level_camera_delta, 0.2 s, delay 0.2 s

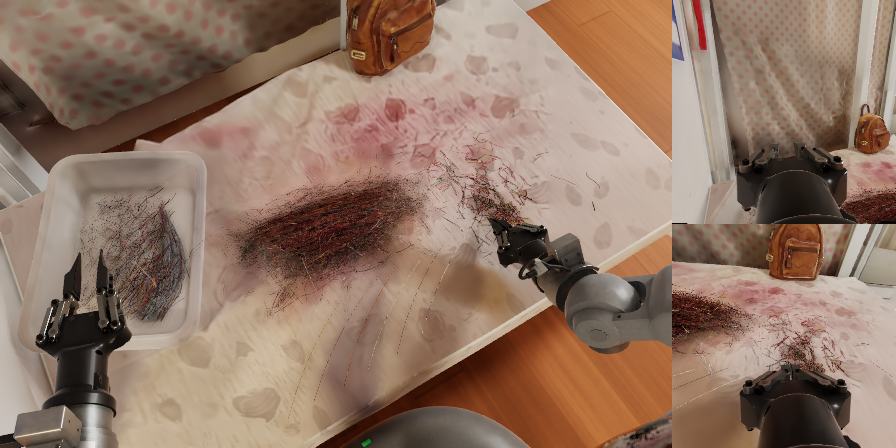R 282 912 459, -28 59 76, 89 -13 43, 1. L -292 617 259, -20 18 96, 98 0 20, 24. Camera 934, 0 90 44, 100 0 0

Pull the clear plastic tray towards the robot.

R500496500500501500518 L500500500500500500501
